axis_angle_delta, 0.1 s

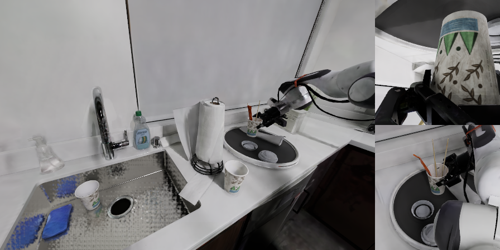R 714 -164 124, 18 80 -58, -97 22 0, 77. Camera 143 555 473, 83 -36 -42, -38 -92 5

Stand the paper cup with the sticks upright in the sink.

position: -3.0 0.7 1.1; rotation: 0.01 -0.89 0.46 0.1; gripper: 7.8
